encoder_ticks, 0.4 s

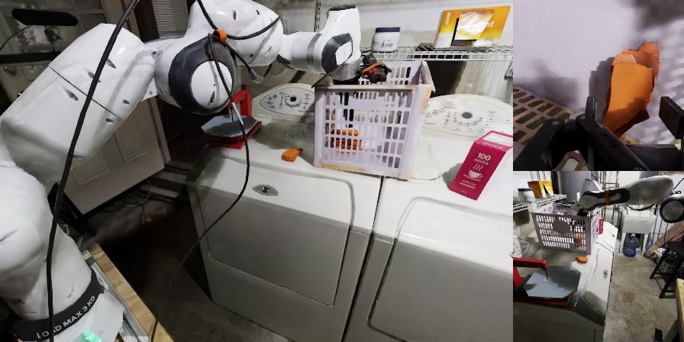R joints -10 52 2 -50 -2 122 -131, 855 -133 137, 32 -5 -95, -79 -57 -24, 64. Camera 44 -455 449, 62 58 -52, 67 -75 -4
1934,2645,2076,1481,2028,3434,557,64

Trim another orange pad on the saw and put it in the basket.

1943,2630,2068,1488,2033,3434,604,65
